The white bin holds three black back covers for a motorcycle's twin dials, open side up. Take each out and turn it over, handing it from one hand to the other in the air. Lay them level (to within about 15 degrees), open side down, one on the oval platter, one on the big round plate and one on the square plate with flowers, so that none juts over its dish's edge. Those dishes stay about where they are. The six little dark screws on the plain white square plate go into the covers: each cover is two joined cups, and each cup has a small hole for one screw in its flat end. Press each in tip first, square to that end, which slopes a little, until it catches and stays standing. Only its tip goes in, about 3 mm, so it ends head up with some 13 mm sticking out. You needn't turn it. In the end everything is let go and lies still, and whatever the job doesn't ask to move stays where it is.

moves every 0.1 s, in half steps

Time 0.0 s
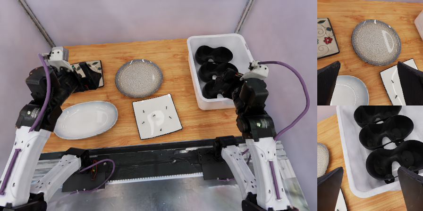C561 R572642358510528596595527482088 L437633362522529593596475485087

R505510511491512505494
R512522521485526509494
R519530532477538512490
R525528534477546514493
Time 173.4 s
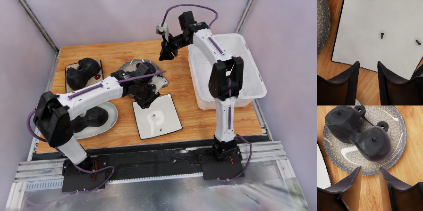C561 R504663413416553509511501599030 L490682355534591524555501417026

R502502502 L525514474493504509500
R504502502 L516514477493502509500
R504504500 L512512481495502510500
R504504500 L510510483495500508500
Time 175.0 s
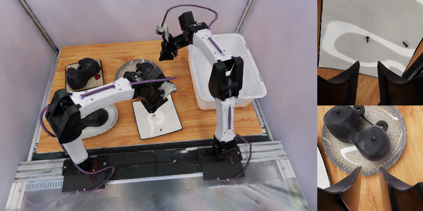C561 R504663414416553509511501599030 L496685350530594519552500414026

hold
hold
hold
L506518505493500513500
L507538507485500527500
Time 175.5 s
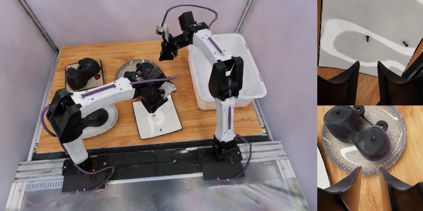C561 R504663414416553509511501599030 L496685351528594518552501414026

L511558509478500538500
L500572500473500548500
L488568495473500550500
L485554493475500548500
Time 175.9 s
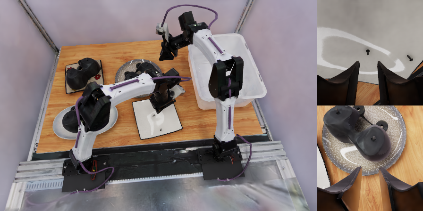C561 R504663414416553509511501599030 L501696354510599507551501414026

L481536490478500538500
L475528486483498531500
L473522483486498523500
L475518486490498517500
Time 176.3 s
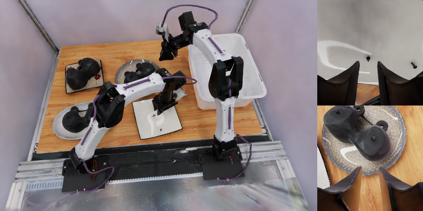C561 R504663414416553509511501599030 L501701354498600501552502414026

L483518490493500513500
L487520491493500511500
L489520493493500511500
L489522493493500511500
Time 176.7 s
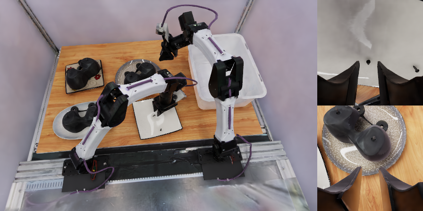C561 R504663414416553509511501599030 L500704354494600499552502414026

L489518493493500511500
L487512491495500510500
L487504491495500508500
L487500491497502506500
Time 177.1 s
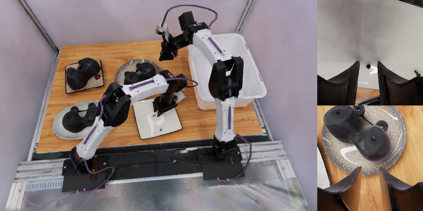C561 R504663414416553509511501599030 L500705354492600498552502414026

L487500491497502506500
L489500491497500506500
L489500491495500506500
L489500493
L492500495
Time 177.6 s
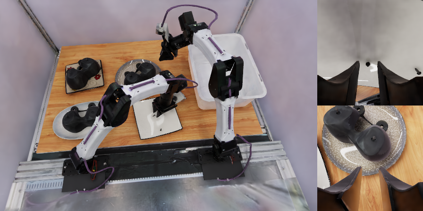C561 R504663414416553509511501599030 L499705353490599497552502414026

L496502498
hold
hold
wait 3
L498502504
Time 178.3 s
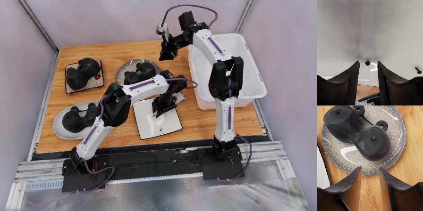C561 R504663414416553509511501599030 L499705352489599496551502414026

L496502504
L496506504502500498494
L498512504502500498494
L498512504
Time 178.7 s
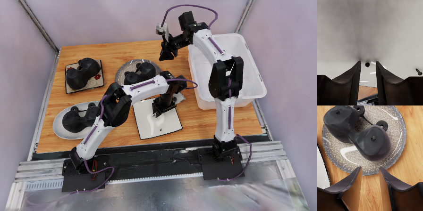C561 R504663414416553509511501599030 L499706352489599496551502414020

L498508504
L498506504
L496506502
L496504502
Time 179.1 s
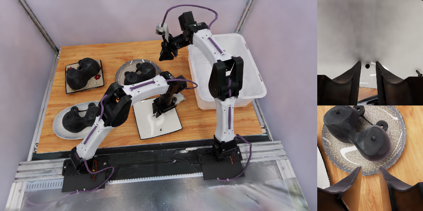C561 R504663414416553509511501599030 L499706353489599496551502414020

L496504502
L496504500
L494504499
L494502499
L494504503
L494504501500502500494
L494504501500502500494
L496502502500502500495
L494502501
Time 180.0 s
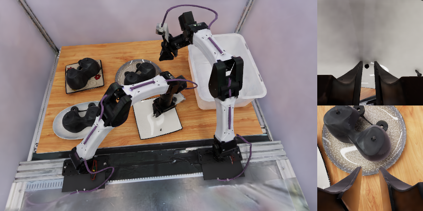C561 R504663414416553509511501599030 L499706352490599496552502414015

L494502501
L496504504
L494504503500502500485
L494502501500502502485
L494502503502502502491
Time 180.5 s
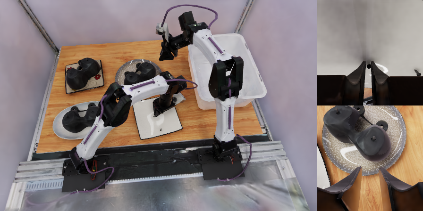C561 R504663414416553509511501599030 L499707352490599495552501414006

L493502505502502502495
L493502505502502502495
L493502505502502502495
L493502505
L493502505
L493502505
L493502505
L493478505
L493454505
L479436510506498497495
L468420517511494491495
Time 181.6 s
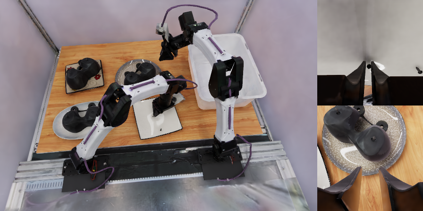C561 R504663414416553509511501599030 L498705352488599495552502414006

L445420525520488482495
L429420533527482472495
L436432538531484471495
L445444547535484467495
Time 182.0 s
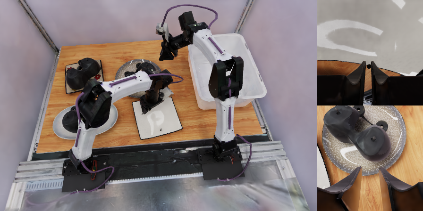C561 R504663414416553509511501599030 L484697353494600501559505420006

L451456552535484467495
L451468546533486469495
L445462551535484469495
L445456555537484465495
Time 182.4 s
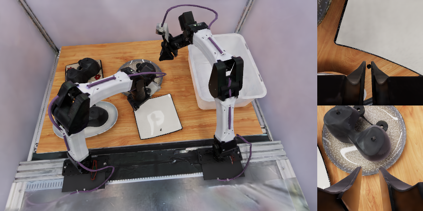C561 R504663414416553509511501599030 L472695356504599513567507427006

L451456552537486467495
R500506478503490494500 L447454553537484467495
R498514454505478488500 L449454553537484467495
R499518442507474487500 L453458550535488469495
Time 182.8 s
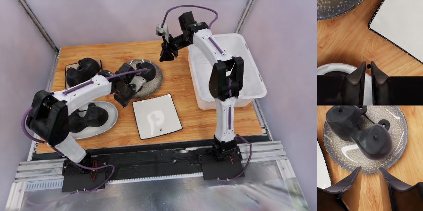C561 R505663411416555507508500600030 L459692360511596527576509436006

R497522425508468483500 L449456549535488467495
R498528419510464481500 L449454549537488465495
R499528426510466481500 L451456548535490467495
R501532426510464481500 L449452549537490467495
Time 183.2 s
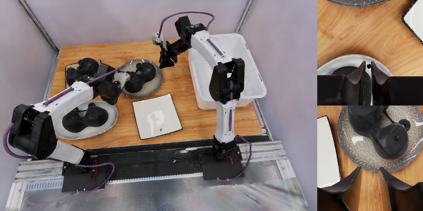C561 R504665401420560497492495600030 L447689364517590540584508446006

R503534424510464481500 L449450553539490468495
R505532428508466481500 L453452550537492469495
R505532424508464481500 L447450549539492470495
R503530424510464479500 L447446551541492470495
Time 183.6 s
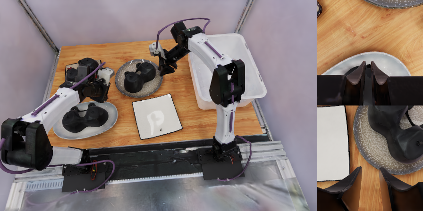C561 R503668391426566487476492597030 L436687368522582553590504457006

R505532426508466481500 L451448550541494472495
R505532424508464479500 L447446551541494472495
R507532424508464479500 L447442553543494470495
R509532430508466481500 L449444549543496472495
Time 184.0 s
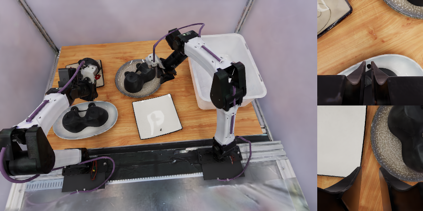C561 R503670381434572479460490591030 L423685372524573564595498467006

R509534427508466479500 L443440551545494474495
R509532427508464479500 L445436551547496474495
R509530430508466479500 L447434551544496476495
R509532429508464479500 L441434551544494476495
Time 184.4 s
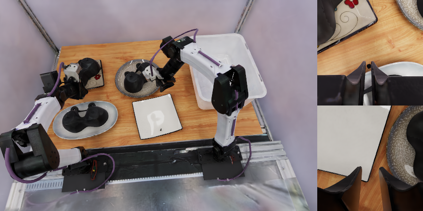C561 R502673371444578473445489583030 L412681376524560576597492476006

R511534427508464479500 L439436550545494474495
R513534431506468478500 L443444547541494474495
R513532429506466478500 L438448544541492474495
R513532429508466477500 L437444546541492474495
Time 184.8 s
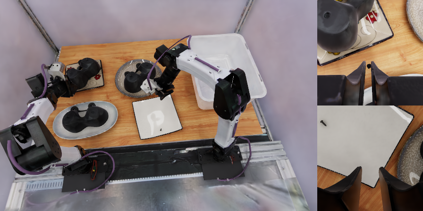C561 R502675362453582469434490574030 L401679380522549585598486483006

R512532433506468476500 L440442545540494476495
R513532431506466476500 L436440544540492478495
R514530437506470478500 L440438541540494480495
R518530441506472478500 L444436539540494482495
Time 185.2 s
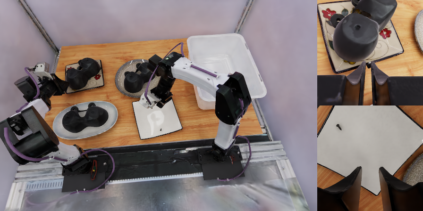C561 R501678351465587466421492561030 L389676385517534592596475492006

R517526451506476480500 L455440532536498485495
R516522459506478482500 L475452532529502491495
R515522465504482482500 L491462529525504494495
R515524465502482482500 L499472528520506498495
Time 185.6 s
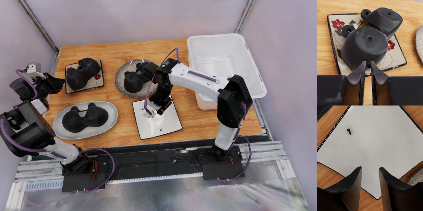C561 R501680345473590466415494553030 L384674388515525596595469493006

R515522469502484484500 L502476526518504500495
R515520471501486486500 L504480522516506500495
R517518473501488486500 L504484520514504499495
R514516475501488486500 L502486518512504501495
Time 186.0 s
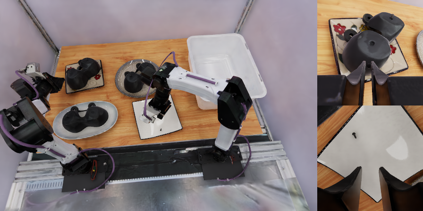C561 R501681341477591467412495548030 L383675390514522596595468493006

R512516475501488486500 L502486518512504501495
R514518479499490488500 L504484516512504501495
R515518485499492488500 L505482515510504501495
R515514491499494490500 L507480513510504501495
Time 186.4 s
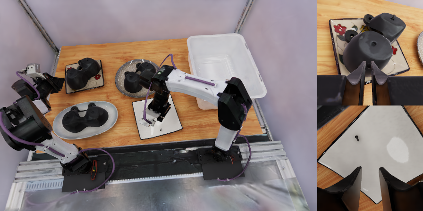C561 R501681339479592467411496545030 L382676390514521597594468493006

R513512493499496490500 L507480513510504503495
R513512493499496492500 L507480513510504503495
R511512493499496492500 L507482511508506503495
R511512493499496492500 L507484509506504501495
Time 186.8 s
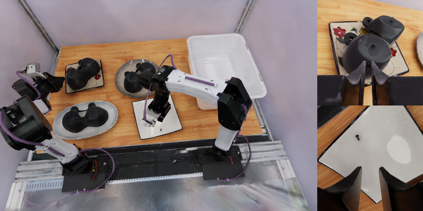C561 R501682339481592467410497544030 L383675391514519597595469492006

R509510493499496492500 L503488506504504500495
R509508495497498494500 L503488506
R506508497 L502490504
R504508498 L502492504
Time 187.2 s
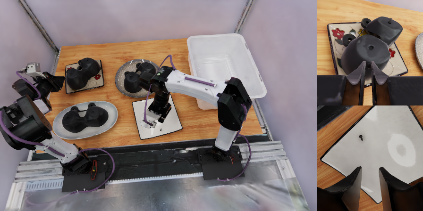C561 R502682338483593467410499543030 L383674391515518597594468491006

R500508500 L500492504
R500506502 L498492504
L498492504
L498494504
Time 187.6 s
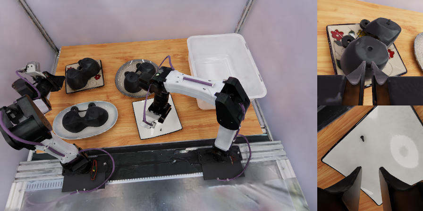C561 R502683338485593466410501543030 L383674392516517597594469490006

hold
hold
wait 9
R497516490513498495500 L500494520500500502495
R498536482523494488500 L504486543500500504495
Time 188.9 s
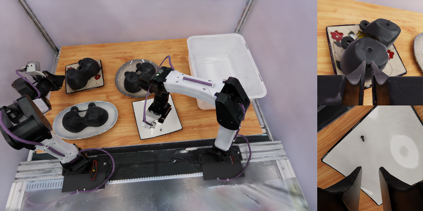C561 R502684337486593466409502542030 L384673393517517597594469489006

R500554474532494481500 L504480561
R502562476540494478500 L502482566499496506495
R499558488544498480500 L498500544498494504495
R498552500546500484500 L494516522496492502495
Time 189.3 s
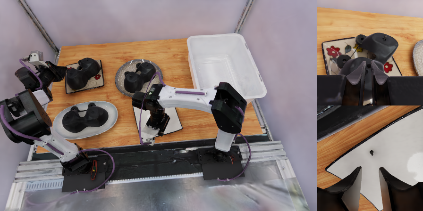C561 R503692330500598478407508535030 L386669403518516597595472487006

R497544506539502488500 L492524503496492500495
R497542510531506491500 L492520499498494502495
R499538514525506494500 L494516497
R499534514518506498500 L496514498
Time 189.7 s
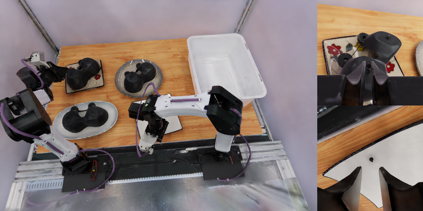C561 R503697329505599488407508535030 L385671403517518597595471489006

R501532510516504498500 L498514498
R499528506514504499500 L498514498
R500530504512502497500 L498514496
R500530504512502497500 L498514496
